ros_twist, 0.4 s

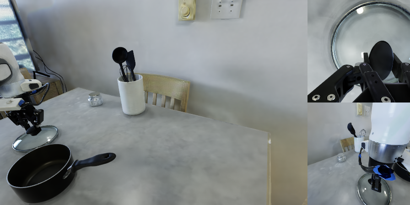R 504 274 50, 0 0 -100, -50 87 0, 37. Camera 287 -469 443, 75 48 -46, 51 -86 -6

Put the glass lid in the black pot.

twist: {linear: {x: -0.009, y: -0.023, z: 0.147}, angular: {x: 0.01, y: 0.01, z: 0.33}}
gripper: {position: 0.000}
